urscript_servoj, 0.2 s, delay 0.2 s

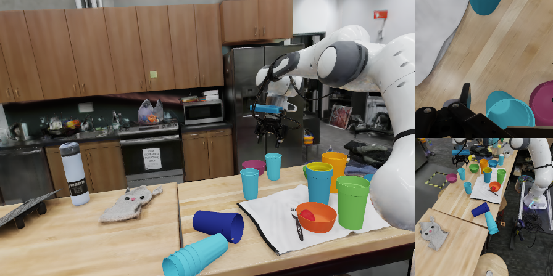R joints -21 40 17 -68 5 101 55, 709 -60 179, -9 28 -95, 90 43 4, 88. Camera -207 435 493, 94 -23 -24, -26 -96 -9
servoj([-0.3720, 0.7024, 0.2982, -1.1933, 0.0786, 1.7639, 0.9555])
rq_move(1)

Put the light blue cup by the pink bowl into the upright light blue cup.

servoj([-0.2928, 0.7492, 0.2257, -1.1427, -0.0710, 1.8494, 0.9577])
rq_move(0)
